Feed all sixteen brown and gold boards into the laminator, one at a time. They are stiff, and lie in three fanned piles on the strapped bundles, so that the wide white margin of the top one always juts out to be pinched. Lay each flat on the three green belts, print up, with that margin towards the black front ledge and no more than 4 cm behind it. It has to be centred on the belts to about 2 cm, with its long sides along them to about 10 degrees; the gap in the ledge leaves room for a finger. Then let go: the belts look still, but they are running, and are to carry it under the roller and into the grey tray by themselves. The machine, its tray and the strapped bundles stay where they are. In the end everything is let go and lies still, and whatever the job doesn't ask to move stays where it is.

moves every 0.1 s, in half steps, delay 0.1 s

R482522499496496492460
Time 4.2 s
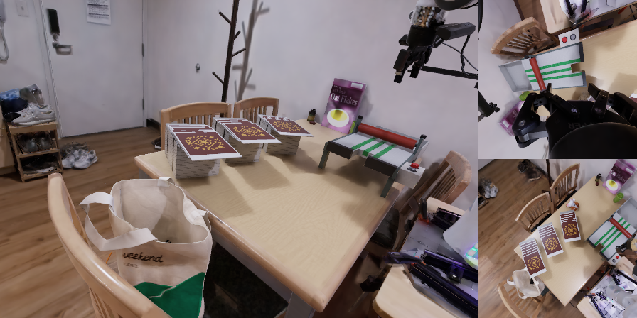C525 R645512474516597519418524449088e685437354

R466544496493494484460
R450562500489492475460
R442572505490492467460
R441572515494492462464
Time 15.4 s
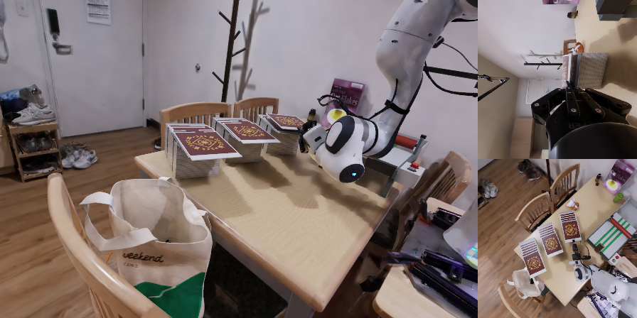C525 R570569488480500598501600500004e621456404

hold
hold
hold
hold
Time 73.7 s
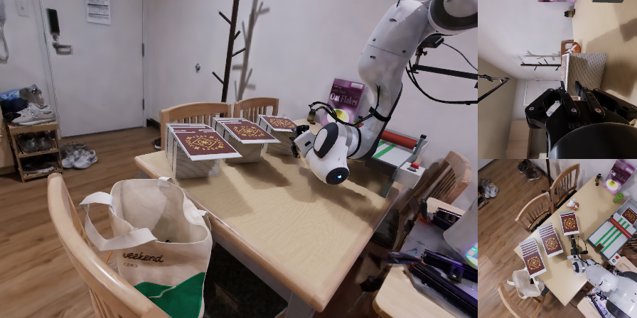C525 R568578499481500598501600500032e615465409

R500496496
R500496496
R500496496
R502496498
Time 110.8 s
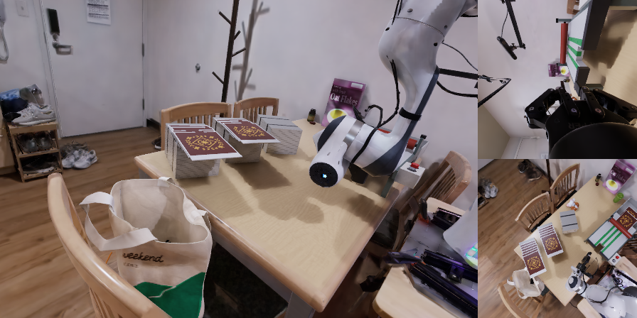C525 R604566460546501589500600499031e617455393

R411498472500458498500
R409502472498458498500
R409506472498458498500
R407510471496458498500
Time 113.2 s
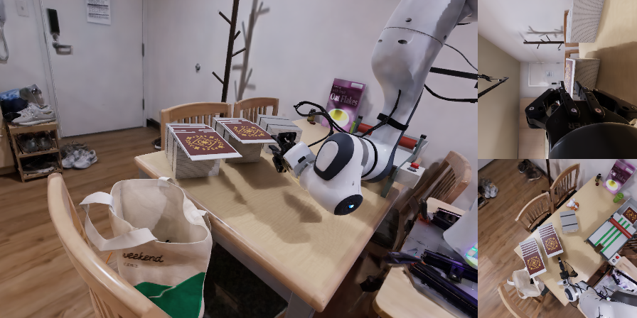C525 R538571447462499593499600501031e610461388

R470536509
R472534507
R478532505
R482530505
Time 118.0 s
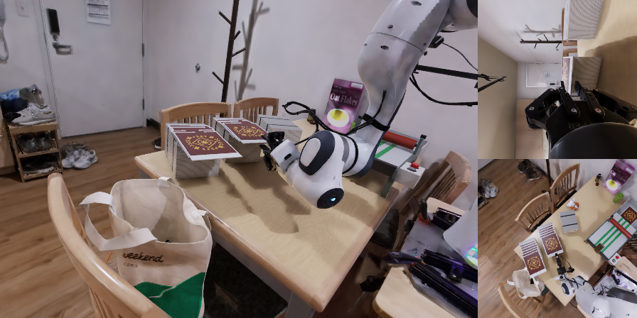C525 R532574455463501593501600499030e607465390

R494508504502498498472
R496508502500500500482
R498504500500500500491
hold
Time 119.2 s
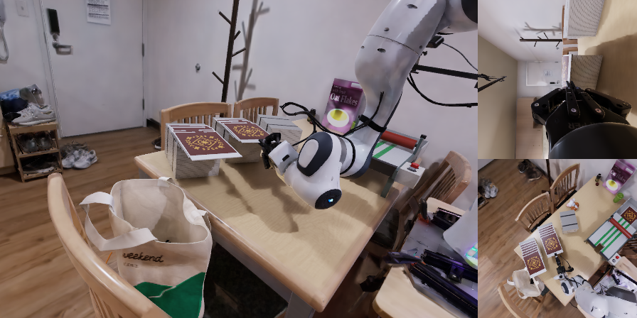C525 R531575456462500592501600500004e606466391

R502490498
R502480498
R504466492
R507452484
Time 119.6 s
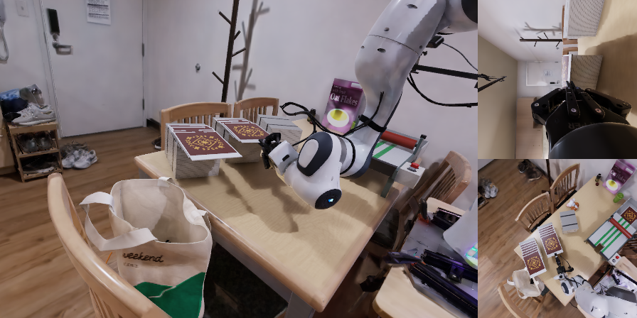C525 R531575456462500592501600500004e607465390

R509454484
R513464485
R517476487
R516484491
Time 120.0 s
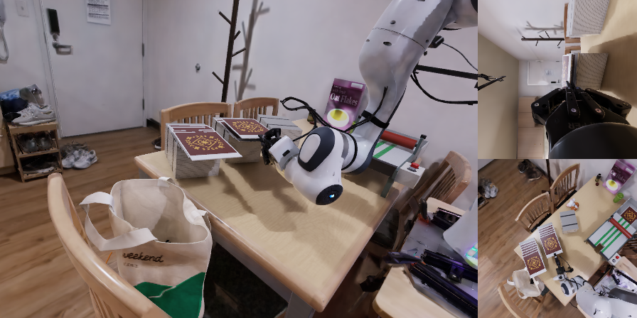C525 R530571455461499592500600501004e608463390

R516488491
R514490493
R510492496
R506494498
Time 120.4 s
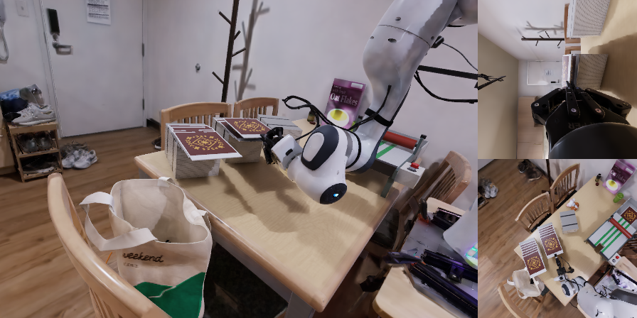C525 R531570454461500592501600500004e610462389

hold
hold
hold
R498504502
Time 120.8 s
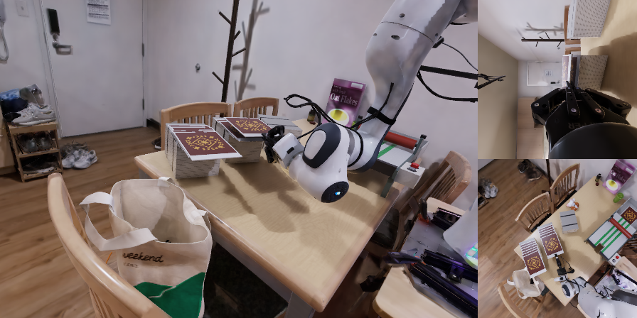C525 R532569454461500592501600500004e610461389

R498504502
hold
hold
hold
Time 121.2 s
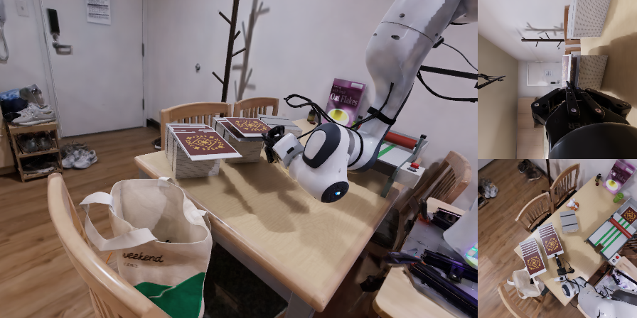C525 R532569454461500592501600500004e610461389

hold
hold
hold
hold
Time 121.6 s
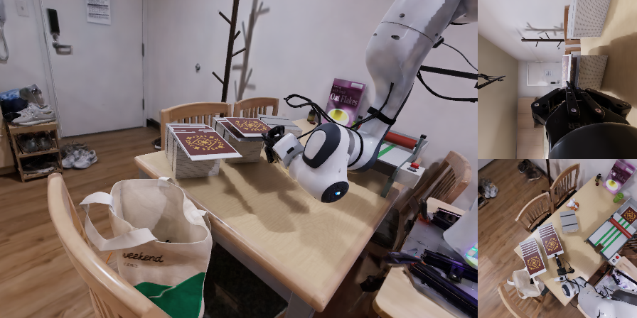C525 R532569454461500592501600500004e610461389

hold
hold
hold
hold
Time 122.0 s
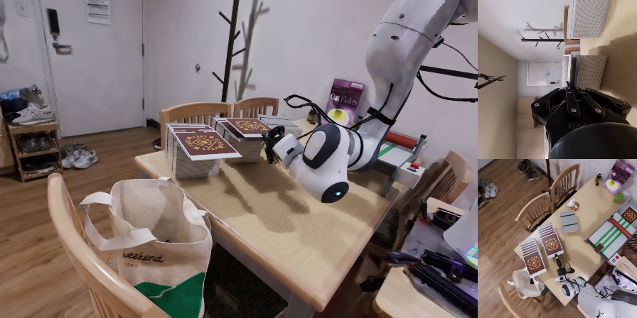C525 R532569454461501592501600500004e610461389

hold
hold
hold
hold
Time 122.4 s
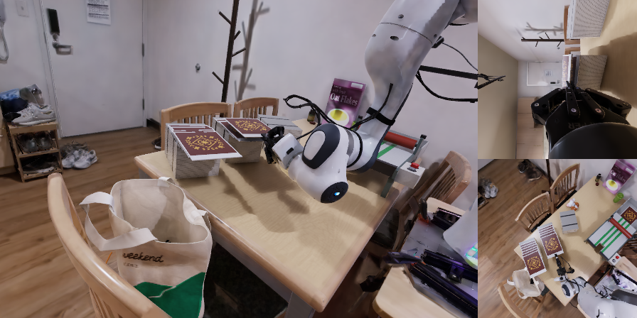C525 R532569454461500592501600500004e610461389

hold
hold
hold
hold
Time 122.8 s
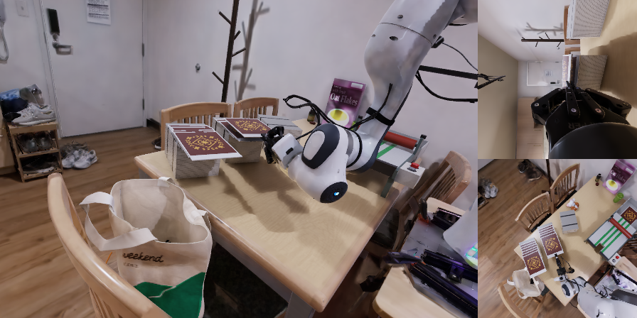C525 R532570454462500592501600500004e610461389

R530490501500510500497
R558482505500518500497
R582476508500526500497
R596468507502528500497
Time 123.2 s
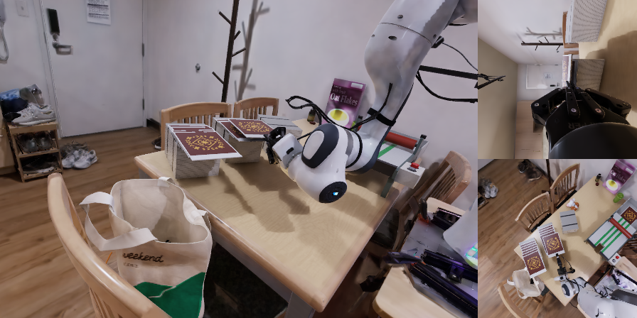C525 R537570456469502595501600499004e610461389

R606466505502530498497
R610466505502532498497
R612466508502532498497
R612466508502532498497
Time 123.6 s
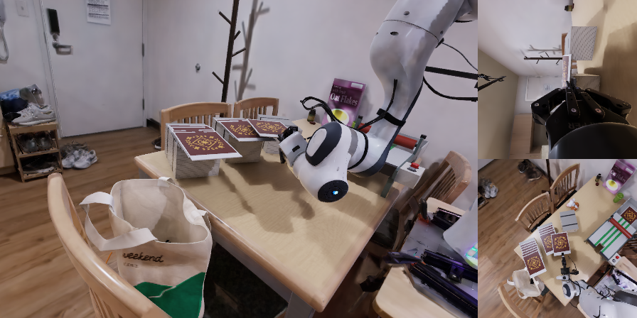C525 R551569458485502599501600498004e612459388

R612466508502532496497
R612466508502532496497
R610466507502532498497
R610466507502532498497
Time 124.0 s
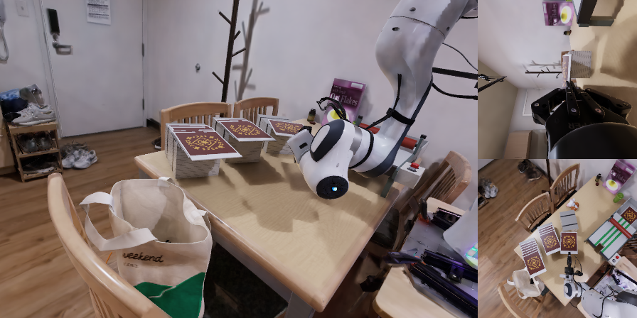C525 R566567460503503600501600497004e614457389

R610468509502532498497
R610468509502532498497
R610470509504532498497
R610470507504532498497
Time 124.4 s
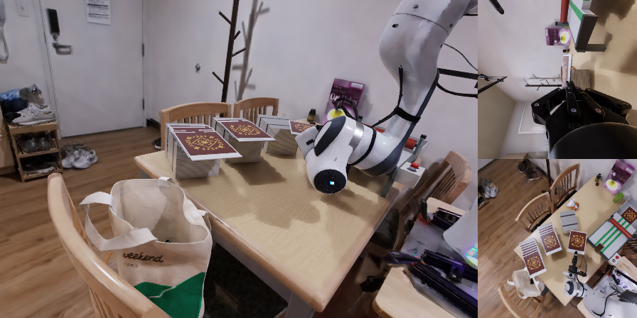C525 R580566462521503598502600496004e616455390

R610472507504534498497
R610474509504534500497
R610474511504534500497
R609476513506534500497
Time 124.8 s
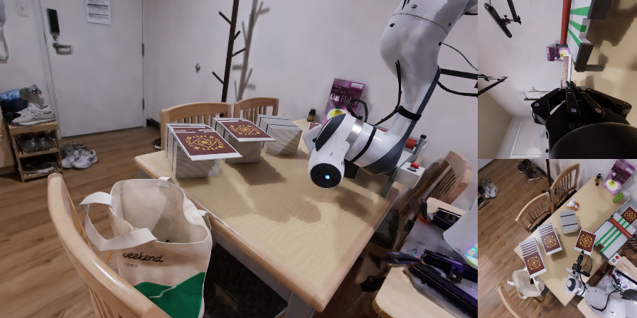C525 R595566464538503593502600496004e617455392

R611478513506534500497
R611480513506534502497
R609484513506534502497
R609488515508534502497
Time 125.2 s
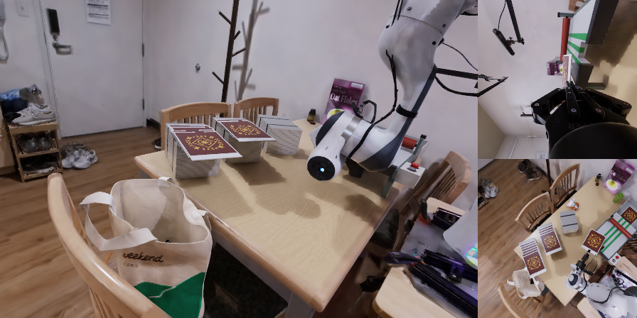C525 R610566467554503584502600496004e619455395

R607494515508532502497
R605502517508530500497
R597518521508526500497
R587528522508522500497
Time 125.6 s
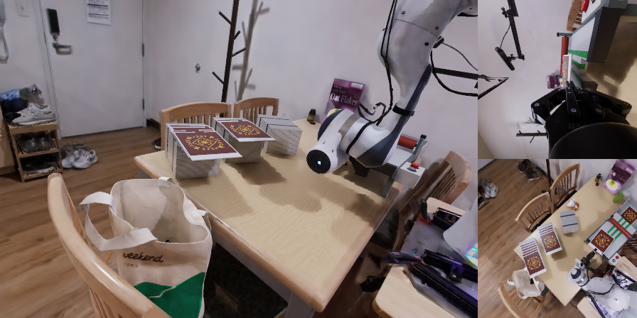C525 R624567471567501575501600497004e620455399

R565528515506514500497
R545532516504508502497
R529532515504504504497
R519532519
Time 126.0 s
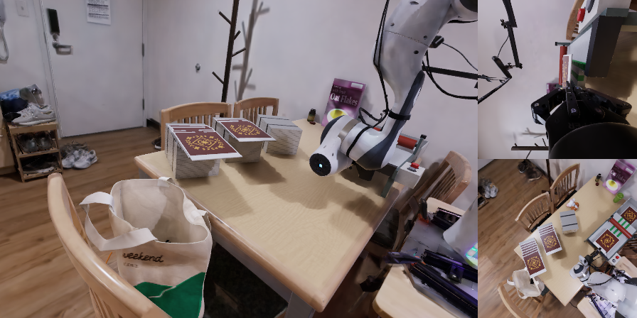C525 R633571473571500570502600497004e618458403

R517528521
R511520519
R507518518
R505516518504496502497
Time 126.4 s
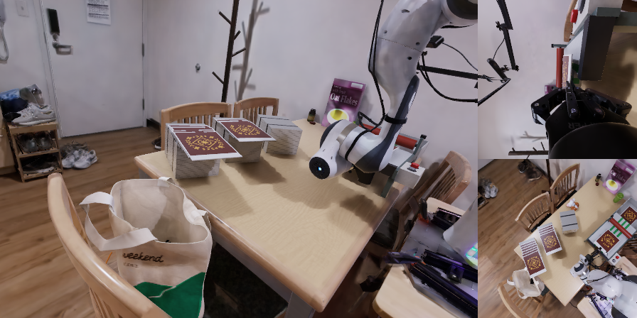C525 R635575474573501569501600497004e617461405

R505516518504496502497
R505516518504496502497
R505518518506496502497
R503514518506496502497
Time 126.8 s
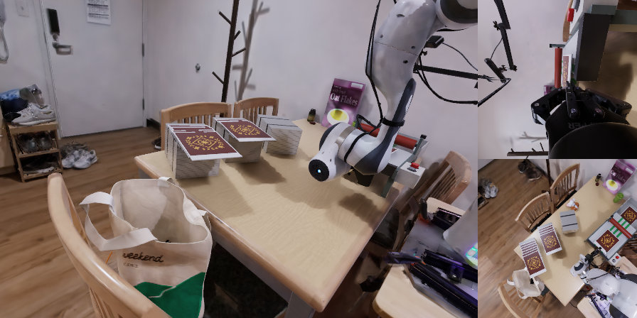C525 R635577475573501569501600497004e616463407

R503510516504496502497
R501504514504496502497
R501500514504496502497
R501500512504496502497
